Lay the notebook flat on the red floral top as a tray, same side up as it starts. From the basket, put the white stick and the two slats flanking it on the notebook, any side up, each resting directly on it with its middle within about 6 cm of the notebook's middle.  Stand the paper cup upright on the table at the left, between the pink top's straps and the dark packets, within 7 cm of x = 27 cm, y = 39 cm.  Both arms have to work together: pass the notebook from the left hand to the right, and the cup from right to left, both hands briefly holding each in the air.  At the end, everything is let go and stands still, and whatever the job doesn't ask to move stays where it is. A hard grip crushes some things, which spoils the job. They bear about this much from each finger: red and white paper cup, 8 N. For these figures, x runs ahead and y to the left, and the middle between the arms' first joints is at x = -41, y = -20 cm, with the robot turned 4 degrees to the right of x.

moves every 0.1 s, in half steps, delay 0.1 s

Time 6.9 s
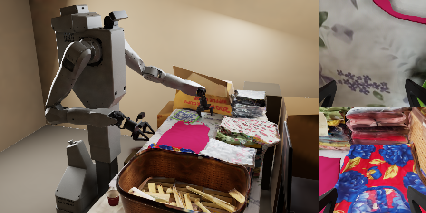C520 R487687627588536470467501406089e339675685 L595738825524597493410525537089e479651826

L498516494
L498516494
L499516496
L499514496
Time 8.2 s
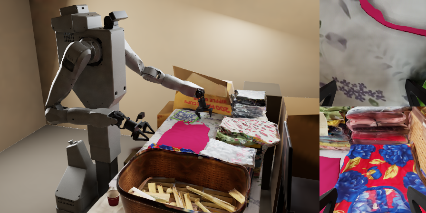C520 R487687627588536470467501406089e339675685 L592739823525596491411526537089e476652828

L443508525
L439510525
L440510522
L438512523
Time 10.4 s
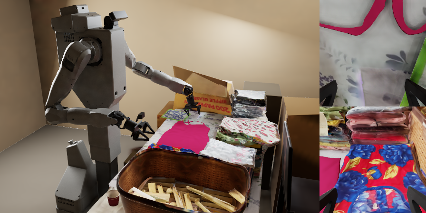C520 R487687627588536470467501406089e339675685 L569736831522597493410523537088e456645849

L533422490500500494500
L535422498498500490500
L511444507497500486500
L489474510498500488500
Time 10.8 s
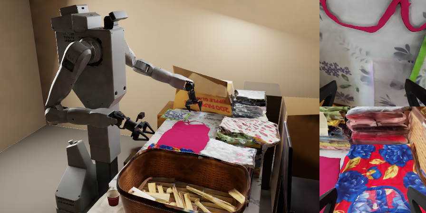C520 R487687627588536470467501406089e339675685 L573723830526596492411527537088e455642852

L469496514498500488500
L471498509497500491500
L471496509496500489491
L474492512494500485491
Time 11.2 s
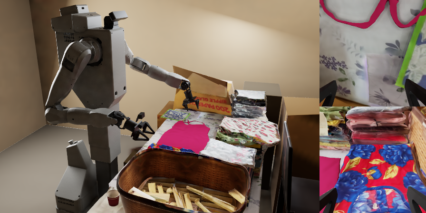C520 R487687627588536470467501406089e339675685 L566725832531594490413533536085e448638857

L474484516496500482494
L465494515496500484500
L460498513496502484500
L458498513496502484500
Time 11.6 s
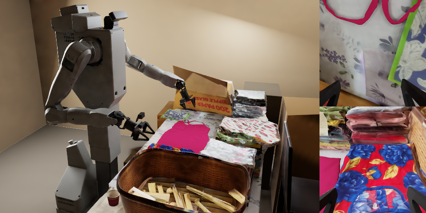C520 R487687627588536470467501406089e339675685 L562723835541591488416542535079e440635861

L456498514494500483493
L439498518492500477493
L404500535488500468500
L372498547486500456493e317504489
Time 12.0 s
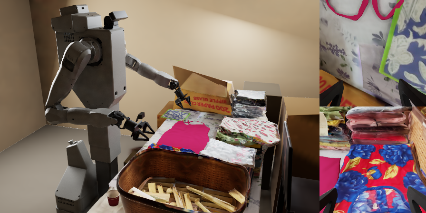C520 R487687627588536470467501406089e339675685 L555722839552584485422553534071e427634864

L348494561482498445493e280516464
L320494573479498437489e256524439
L298492583477496432493e247528415
L288488591477496427489e255530397
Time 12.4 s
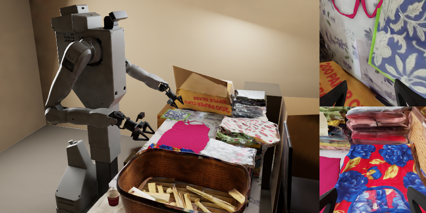C520 R487687627588536470467501406089e339675685 L541722845567571479435570530059e407636861

L282480596475496422494e271534382
L295494591476496424493e308548373
L302516586477494425500e346564367
L327548568476496430500e399584371
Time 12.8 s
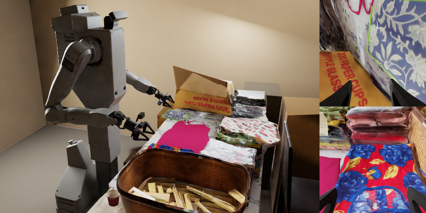C520 R487687627588536470467501406089e339675685 L525721853583549474456587525048e387641852

L358576548476498436500e453598379
L396598530478498446500e507608393
L443602508481500454500e555608413
L478586493483500466500e570590436
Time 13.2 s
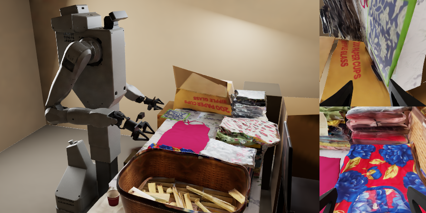C520 R487687627588536470467501406089e339675685 L504733862594519471485598516047e381652838

L504560492488500474500e571568455
L516526496494498483500e547540476
L519500499497498492500
L515484501
